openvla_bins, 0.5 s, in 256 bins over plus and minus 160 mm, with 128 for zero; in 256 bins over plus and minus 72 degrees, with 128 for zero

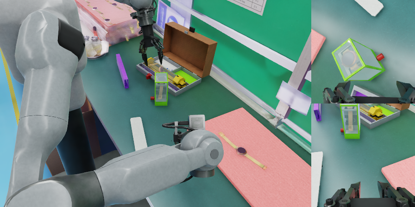R 96 104 899, -5 -2 100, 100 -4 5, 32. L -8 -183 1184, 18 96 23, -79 0 62, 84. Camera 793, 0 -76 -66

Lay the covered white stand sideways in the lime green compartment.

128 128 128 128 128 128 92 108 148 109 165 170 118 251
